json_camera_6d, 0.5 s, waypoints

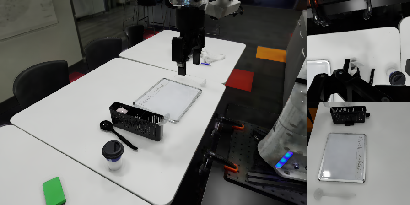R 105 -96 561, 9 86 51, -58 46 -67, 87. Camera 663, 1 -80 -60
{"arm": {"position": [0.105, -0.096, 0.561], "rotation": [0.811, 0.230, -0.537, -0.577, 0.460, -0.675], "gripper": 0.087}}

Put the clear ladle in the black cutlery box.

{"arm": {"position": [0.057, -0.155, 0.767], "rotation": [0.857, 0.211, -0.470, -0.505, 0.519, -0.689], "gripper": 0.087}}
